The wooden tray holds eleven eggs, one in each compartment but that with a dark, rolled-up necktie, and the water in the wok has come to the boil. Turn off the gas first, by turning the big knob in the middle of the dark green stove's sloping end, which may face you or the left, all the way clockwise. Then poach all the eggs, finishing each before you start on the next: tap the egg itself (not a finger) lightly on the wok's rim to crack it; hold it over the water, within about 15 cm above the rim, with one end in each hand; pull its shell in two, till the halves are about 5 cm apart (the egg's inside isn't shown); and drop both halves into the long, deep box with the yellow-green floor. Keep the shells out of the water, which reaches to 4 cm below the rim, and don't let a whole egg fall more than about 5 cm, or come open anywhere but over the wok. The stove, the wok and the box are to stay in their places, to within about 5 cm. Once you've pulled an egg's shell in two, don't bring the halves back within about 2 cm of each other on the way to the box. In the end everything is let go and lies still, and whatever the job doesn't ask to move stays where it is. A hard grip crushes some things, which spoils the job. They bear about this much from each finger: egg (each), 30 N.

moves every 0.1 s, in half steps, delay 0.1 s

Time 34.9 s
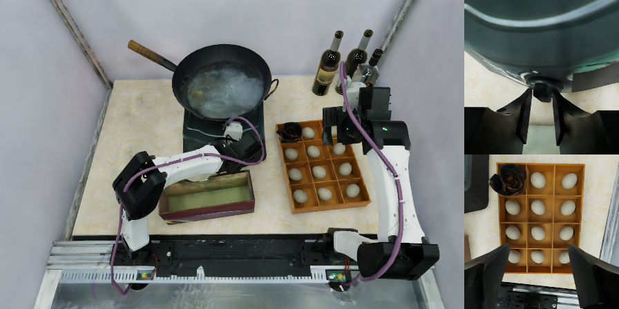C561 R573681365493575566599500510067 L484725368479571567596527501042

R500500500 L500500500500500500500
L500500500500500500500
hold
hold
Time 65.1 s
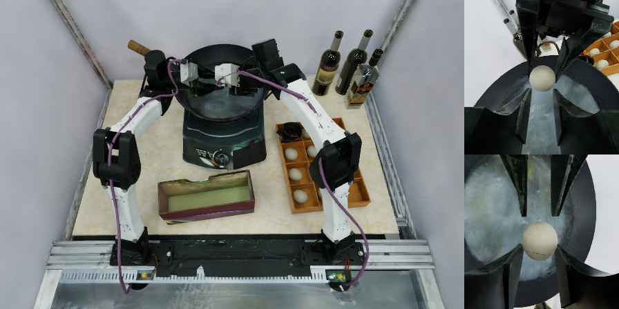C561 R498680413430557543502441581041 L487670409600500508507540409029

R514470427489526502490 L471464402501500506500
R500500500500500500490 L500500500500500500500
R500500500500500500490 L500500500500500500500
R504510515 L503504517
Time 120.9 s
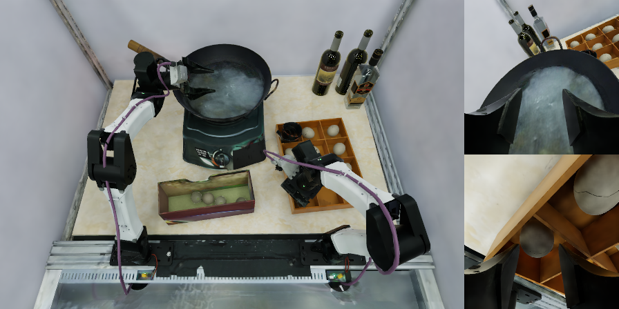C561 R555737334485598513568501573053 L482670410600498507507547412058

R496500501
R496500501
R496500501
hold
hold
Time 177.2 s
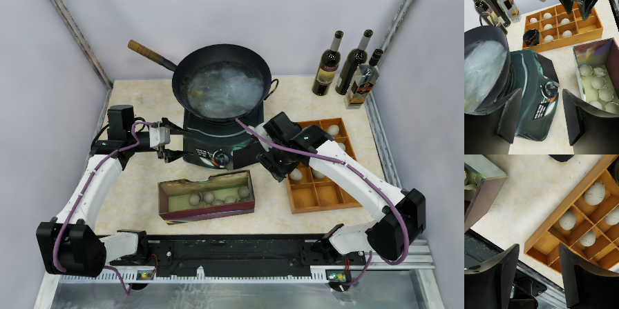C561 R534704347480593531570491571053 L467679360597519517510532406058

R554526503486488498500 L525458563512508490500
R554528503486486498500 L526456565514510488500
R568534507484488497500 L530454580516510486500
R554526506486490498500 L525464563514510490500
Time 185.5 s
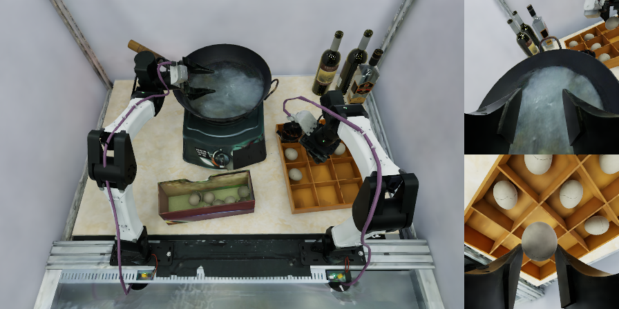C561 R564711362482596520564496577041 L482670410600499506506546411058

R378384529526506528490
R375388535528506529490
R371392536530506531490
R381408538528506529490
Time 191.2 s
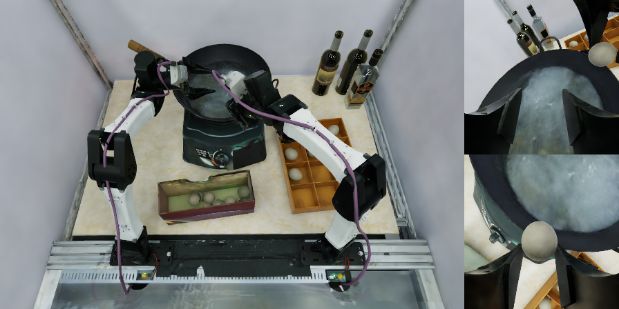C561 R501686387450564558568487572041 L482670410600499506506546411058

R500522498502498500490
R503528496
R503534494
R503538494
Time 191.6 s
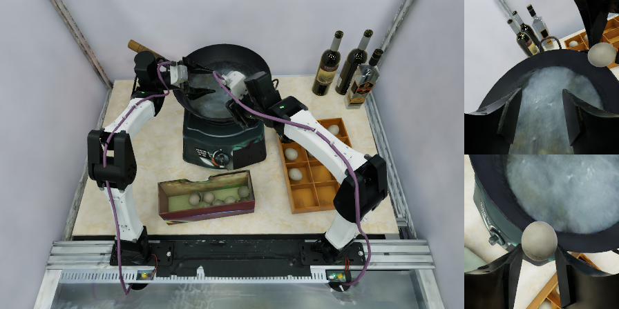C561 R501686387449563559568487572041 L482670410600499506506546411058

R503542492
R503550492495498495490
R504552490495498495490
R504558490495498495490
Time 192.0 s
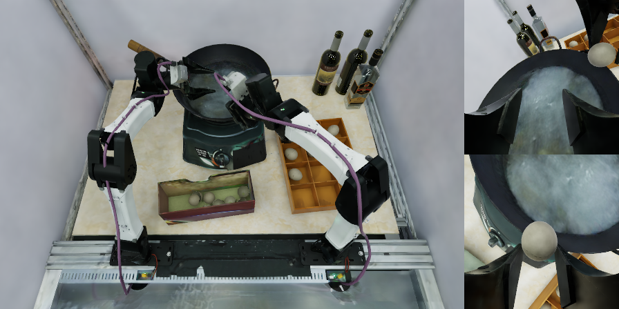C561 R501686388449561561568486572041 L482670410600499506506546411058

R500500500500500500490
hold
hold
R498506500
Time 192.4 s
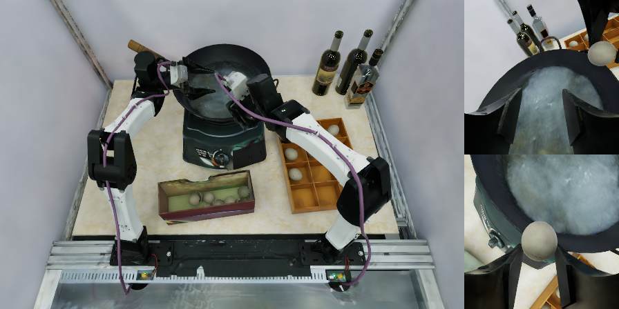C561 R501685388448559562569486571041 L482670410600499506506546411058

R497496508506488491490
R496476515514476486490
R491464531523464481490
R489460541528456478490
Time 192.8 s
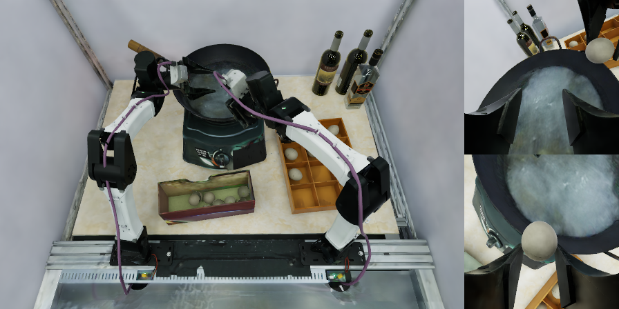C561 R500682389447558562565482573041 L482670410600499506506546411058

R488476549528452474490
R486494552529450472490
R481508556527450470490
R479512557527448470490
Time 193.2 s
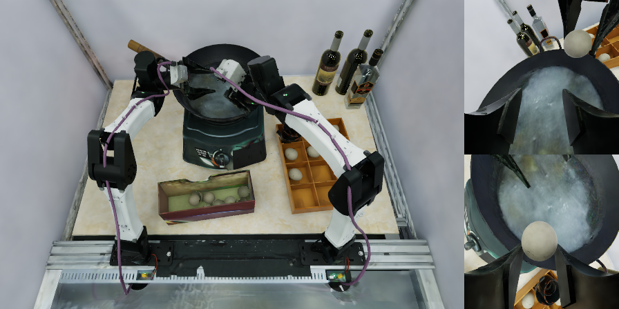C561 R499675397441555560549465580041 L482670410600499506506546411058

R479510557526450474490
R480508548526454478490
R484508538521458481490
R487508520514468486490
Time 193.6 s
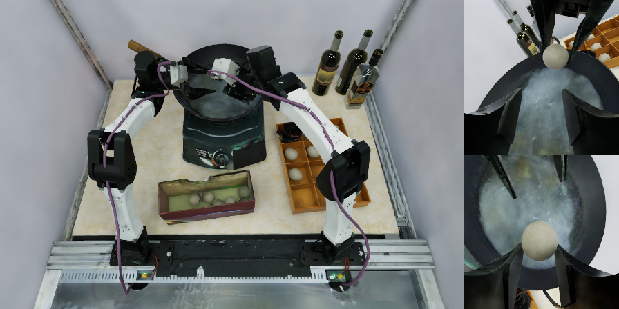C561 R497676407437555555529450582041 L482670410600499506506546411058

R487508518512472488490
R490510515510476489490
R489510517507476491490
R489512519507478491490
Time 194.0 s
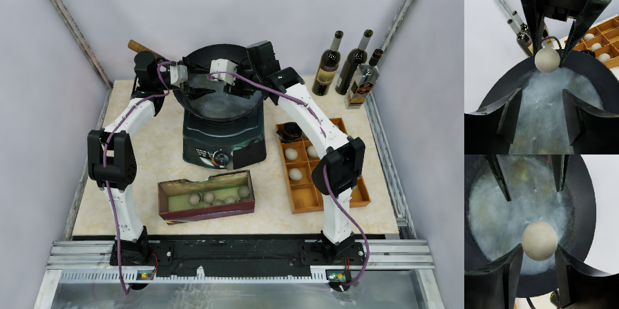C561 R496674410434555552517443581041 L482670410600499506506546411058

R491516517506480491490
R492516515505480493490
R492516511503482492490
R493516507503484494490
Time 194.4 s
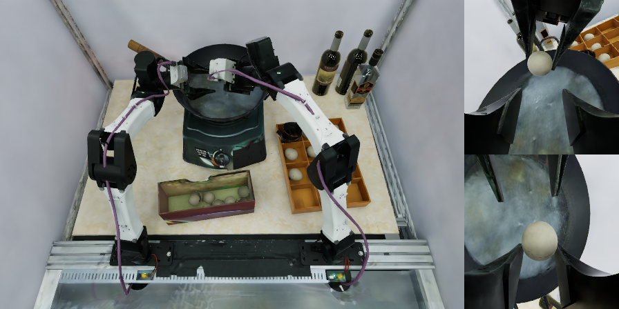C561 R495674413433555550510440579041 L482670410600499506506546411058

R496516501501488496490
R494518497498490498490
R494516497498492500490
R496516497496492499490
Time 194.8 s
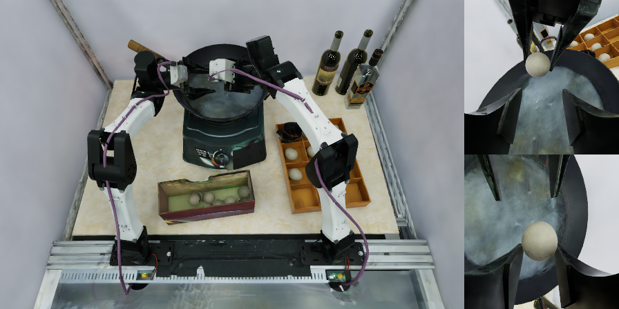C561 R495674414432555549506438578041 L482670410600499506506546411058

R496516499496494499490
R498516500
R498512500
hold
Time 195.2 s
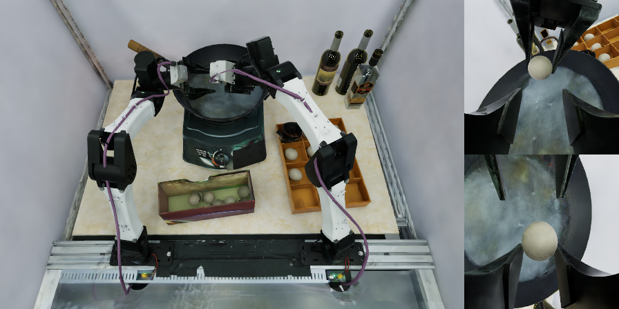C561 R494677414431556546504439579041 L482670410600499506506546411058

R498496500
R500494500
R500496500
R500494500
R500496500
R500496500
R500496500
R500496500
R500496500
R500496500
R500496500
R500496500
R500496500
R500496500
R500496500
R500496500
L510500500
R500496500 L520498501
L532498503
L542496503
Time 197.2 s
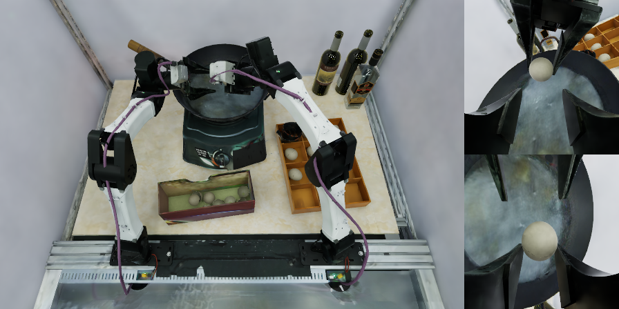C561 R494677414431556546504440580041 L483670410600499506506546411058

L542498505
L529506507
L522512512
L520514513
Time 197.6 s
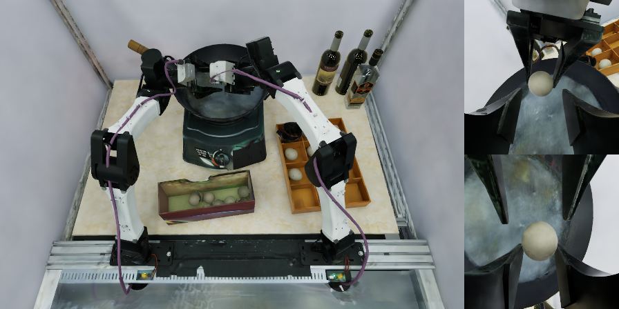C561 R494677414431556546504439580041 L488668409600498505505547412058

L522512512
L527510508
L527508506
L523508508
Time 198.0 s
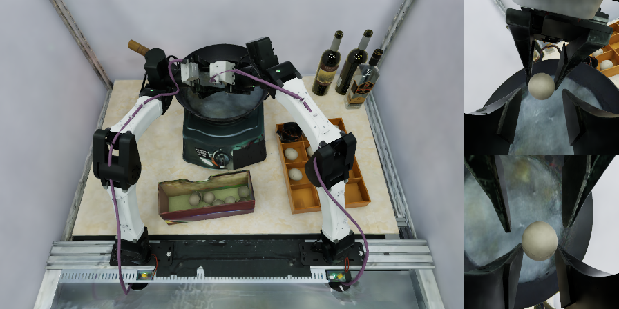C561 R494677414431556546504439580041 L490668410600499506506546411058

L517510507
L511510508
L507510507
L507510507
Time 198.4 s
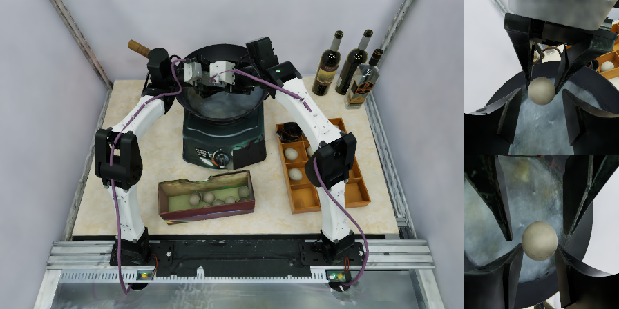C561 R494677414431556546504439579041 L492668410600499506506546411058

L507510505
L507510505
L505510505
L506506503
hold
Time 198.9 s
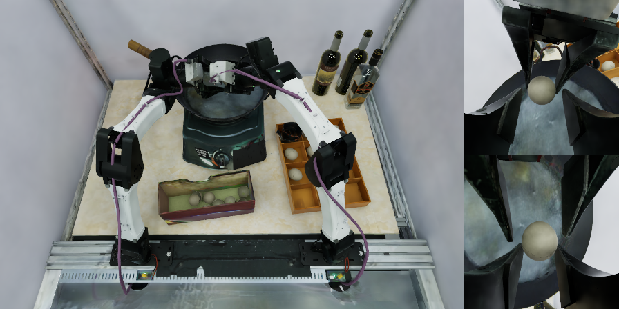C561 R494677414431556546504439579041 L493669411600499506506546411058

hold
L500496498
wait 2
L498498498500500500492
L498498498500500500492
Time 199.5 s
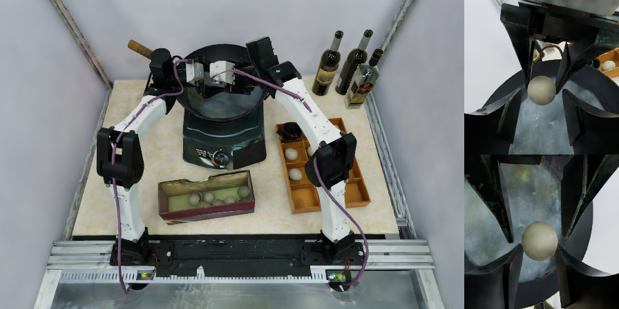C561 R494677414431556546504439579041 L493670411600499506506546411057

L498498498500500500484
L498498498500500500484
L498498498500500500484
L498498500500500500489
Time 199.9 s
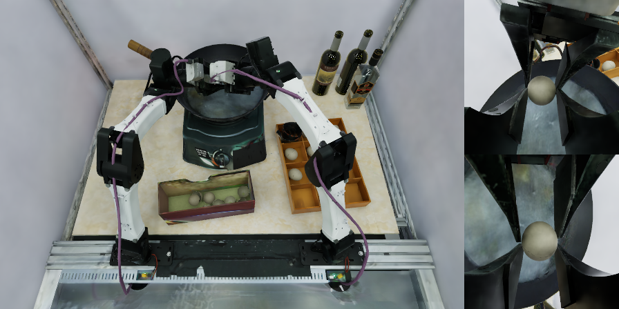C561 R494677414431556546504439579041 L493670411600499506506546411041

L498498500500500500492
L498498500500500500492
R504498501 L494494497
R508500501 L490490496
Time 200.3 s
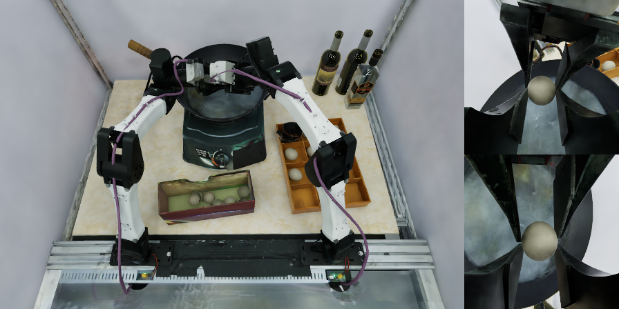C561 R494677414431556546504439579041 L493670411600499506506546411040

R514500504 L485484494
R519500505 L477478492
R525500508 L473474490
R531502509 L470468485
R539502512 L464462484
R544502515 L458456483
R542504490497510495490 L444456459500496502490
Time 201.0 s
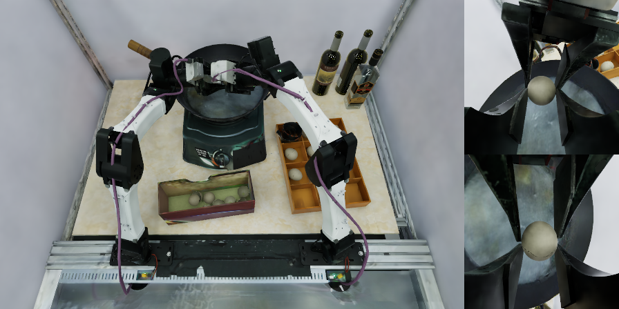C561 R494676414429555544503440580041 L493669410600500507506544411040

R538508466491518491490 L431458434497492504490
R540510464492522489490 L430460432497490504490
R541510458488532486490 L424462427497486506490
R545520459484540483490 L426474430497482508490
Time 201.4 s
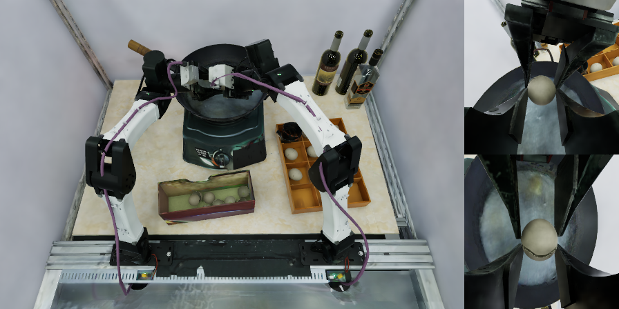C561 R493674407428555542503442581041 L488665402600501509508542410040

R519536432476538484490 L438502417489482508490
R504542436476526486490 L462508435489488506490
R490544423474522488490 L461508437491486507490
R494544420472524487490 L457510439491484509490
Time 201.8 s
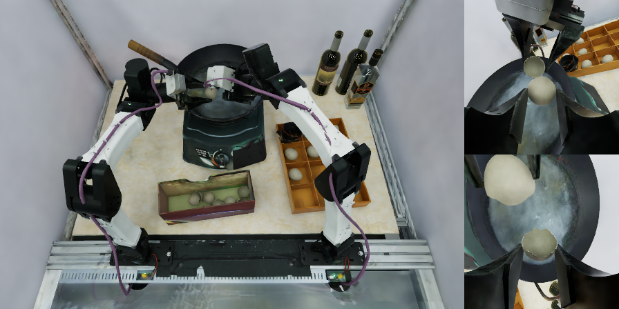C561 R495672400438560550512444582041 L480662391599505516512540409040

R498546409470530485490 L449518425486480510490
R504542426474524488490 L457508439491484509490
R500540421474524488490 L459508437491484507490
R504546422474526486490 L457520437489484508490
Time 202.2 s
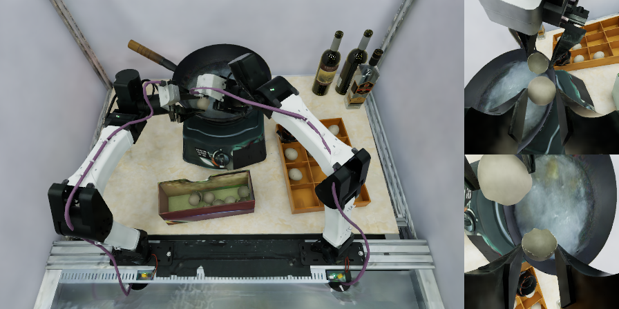C561 R491673389443565550518450585041 L475662381597509523518537409040

R504552412470530483490 L451536425482482509490
R504548426476524486490 L460526443487486508490
R504550422476524486490 L463526441489486506490
R508550424476526484490 L463536439487484508490
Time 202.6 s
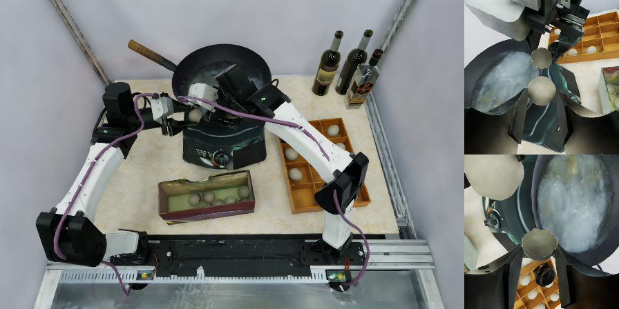C561 R488675378449571549524457587041 L470664371595514529523534409040

R508554414474530484490 L455554428482482509490
R507550428478524484490 L464540446487486506490
R505552428478524484490 L464540446489486506490
R511558431478526484490 L466552446487486506490
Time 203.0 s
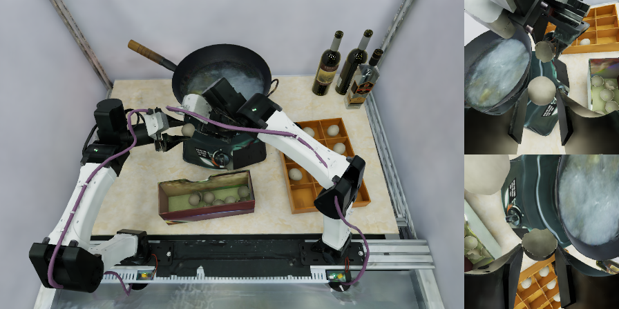C561 R486678368455576547531464588041 L465667361592519535529530409040

R510564423478528482490 L460566435483484507490
R510558437482522483490 L470550449487488506490
R510564435481520481490 L471550451489490504490
R512566439482524483490 L471562453487490506490
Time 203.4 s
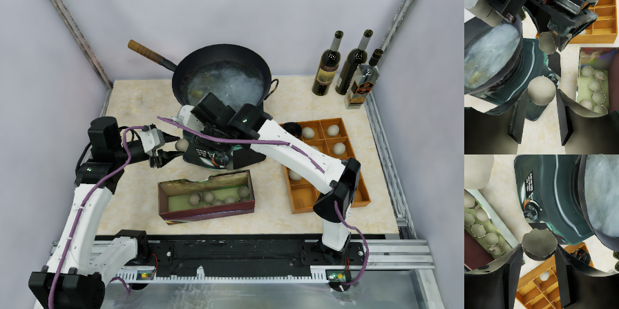C561 R484681358461580545538469587041 L460673352588523540534527410040

R511576433481526481490 L464582444483486505490
R511572443483520479490 L473562455487490504490
R511574441483518479490 L475558454489490504490
R511578445483520479490 L477562454489492504490
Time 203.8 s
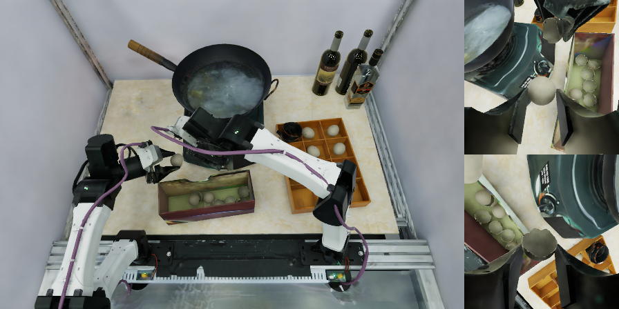C561 R482685350465583543544474586041 L456680344585527545538525411040

R511588441483522477490 L472576449485490506490
R512584447483518477490 L478570458485492504490
R511580453485516477490 L482556461489494502490
R516578462488516476490 L485548465490496500490
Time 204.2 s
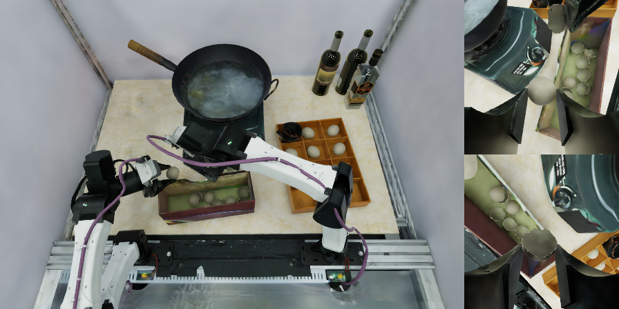C561 R481689342468586540549479584041 L452688337582531548543524413040

R516578466488516476490 L485550469490494500490
R517578466490512474490 L491542470490496500490
R519574471490510474490 L496536473492500499490
R522570475492510474490 L498530477492502497490
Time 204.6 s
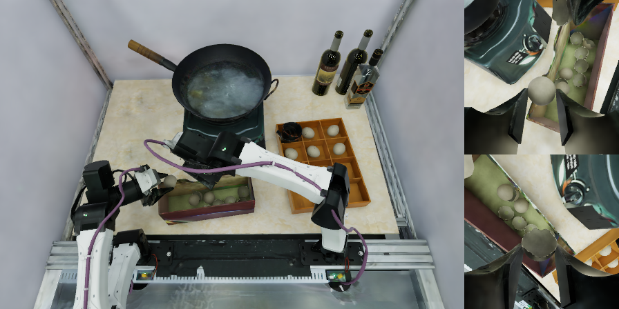C561 R479693338470587538554482583041 L450693333579535551546523414040

R522566479492508474490 L495528483492500497490
R522566479494508475490 L499526482493502495490
R524566479494506475490 L503520480495504495490
R524566479494506475490 L505520479495504493490
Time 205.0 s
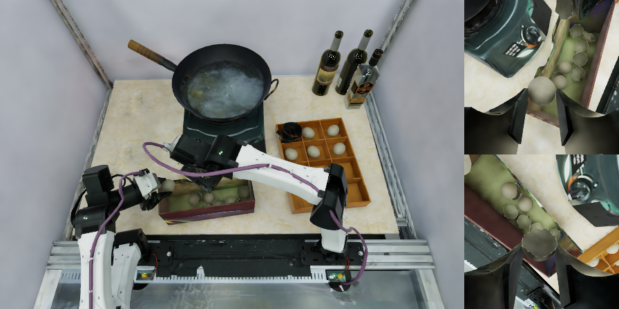C561 R479695335471588537556484581041 L448697331576538552548522415040

R525562484494504475490 L507516483495504491490
R524556488496504475490 L508512487497504491490
R524554492496504475490 L510506489498506489490
R524554492496502475490 L511502492498508489490
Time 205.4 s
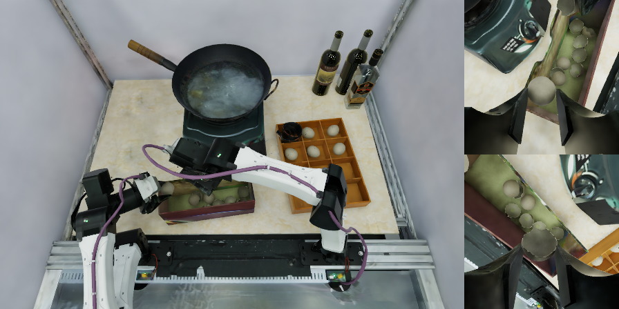C561 R478696334472589536557485581041 L447699329575539553548522415040

R526552492498502475490 L511502494498506489490
R524548492498502477490 L513502494498506489490
R523544494497502479490 L511502496497506491490
R519532495499500484490 L509500497499504494490
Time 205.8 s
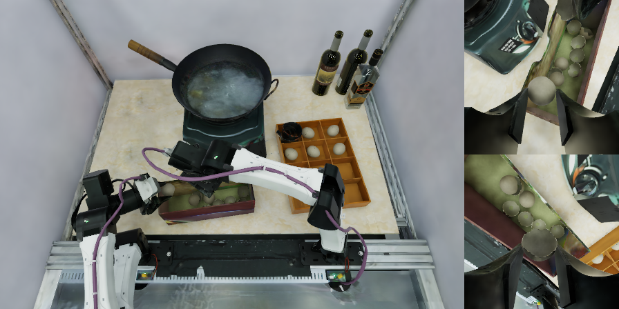C561 R480699333477591536557483580041 L448699329577538552547521414040

R512516500500500490490 L506496501
R506502501
R500496500
R498496502
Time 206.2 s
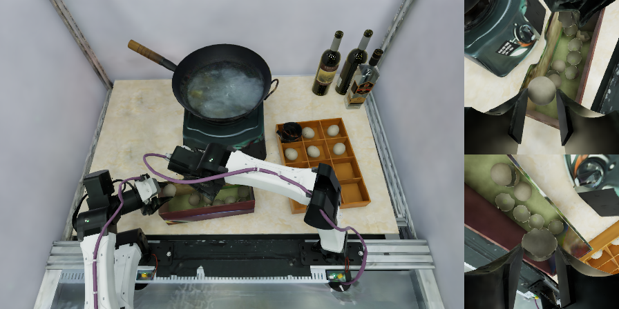C561 R482703333484592535556479580041 L449699328578536551547520414040

R498496500
R496496499
R498496500
R498496500
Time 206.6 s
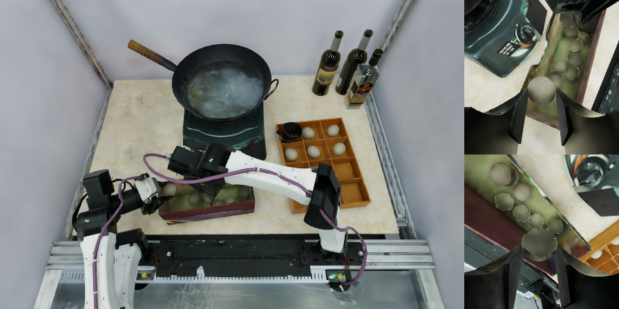C561 R482703333484592535556479580041 L449699329578536551547520414040

R498496502
R498496502
R498496502
R498496502
R498496502
R498496502
R498496502
R498496500
R498496500
R498496500
R498496500500500502514 L498500500500500500519
R498496500500500502513 L498500500500500500519
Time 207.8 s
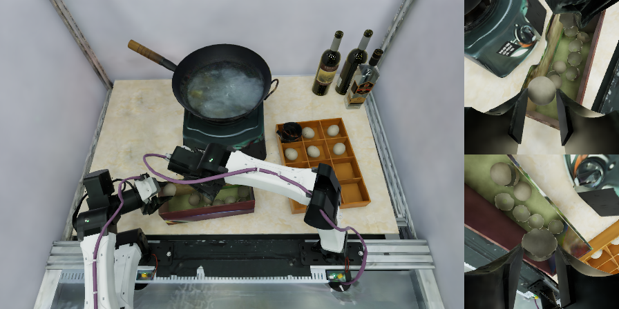C561 R482703333484592535556479580041 L449699329578536551547519414041

R498496500500500502511 L498500500500500500516
R498496500
R498496500
R498496500
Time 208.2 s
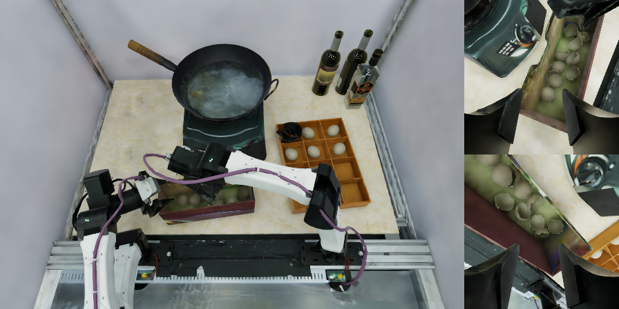C561 R482703333484592535556479580053 L449699329578536550547519414057

R498496500
R510484502 L492482499
R524472504 L484464499
R553470512498502502500 L491442517505504497500
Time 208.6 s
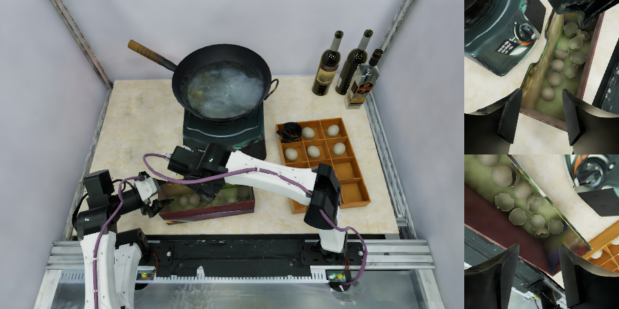C561 R482703333483592535556479580053 L448699329578538551548518414057

R578470520494502501500 L505426531511512496500
R599478526492502501500 L520426538513518492500
R609500527486502496500 L530426553518520491500
R604520523483500493500 L535428570520518489500
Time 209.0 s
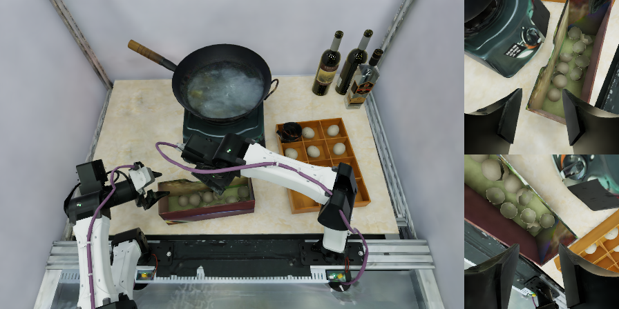C561 R491696337480592535559482579053 L446693333579537549546518413057

R596530519481498493500 L540428581520518489500
R573530512483496493500 L533434570520512491500
R571528511484496497500 L531430576522510491500
R573528512484496499500 L532430578524510492500
